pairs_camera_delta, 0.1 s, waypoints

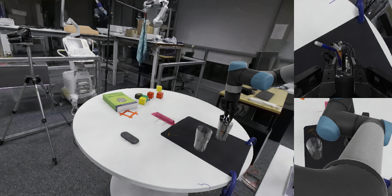R 467 98 898, 8 89 45, 33 40 -86, 26. Camera 548, 11 -92 -38

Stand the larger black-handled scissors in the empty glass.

position x=+1 y=+1 z=+1 rotation rx=-0.4 ry=+0.6 rz=+0.4 grip=+1
